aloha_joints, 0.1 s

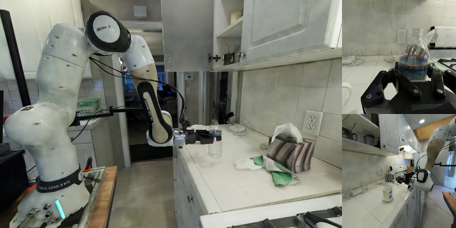R joints 5 22 9 -138 -152 105 -13, 653 50 118, 97 -24 0, -24 -97 3, 64. Camera 286 -521 382, 23 95 -22, 97 -24 -4
[0.091, 0.392, 0.151, -2.412, -2.653, 1.832, -0.228, 0.72]

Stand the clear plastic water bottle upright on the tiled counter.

[0.099, 0.392, 0.128, -2.424, -2.691, 1.841, -0.178, 0.72]
